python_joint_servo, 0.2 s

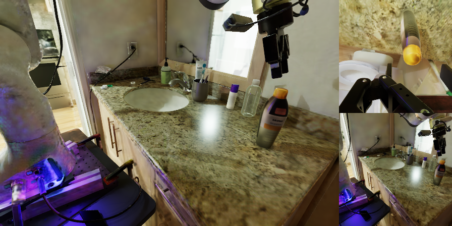R joints -28 12 -7 -106 -21 129 66, 508 -428 233, -1 -36 -93, 100 -1 0, 72. Camera -17 -506 327, 66 61 -45, 68 -73 2
arm.servo_j([-0.491, 0.203, -0.129, -1.857, -0.360, 2.248, 1.151])
arm.gripper.move(0.072)

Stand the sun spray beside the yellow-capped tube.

arm.servo_j([-0.493, 0.204, -0.129, -1.863, -0.360, 2.258, 1.148])
